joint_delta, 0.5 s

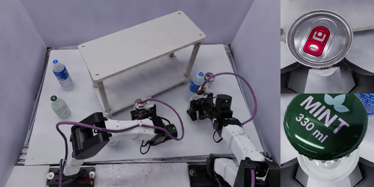R joints -4 59 24 -4 -27 -14, 278 -257 82, 73 39 -56, 42 -90 -8, 61. L joints -75 116 83 -63 -71 -95, 244 4 114, 90 30 -31, 31 -95 -3, 53. Camera -169 14 942, 53 -1 -85, -2 -100 0

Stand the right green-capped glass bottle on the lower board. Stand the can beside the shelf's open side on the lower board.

R577533548570575552459 L519512561430492463460
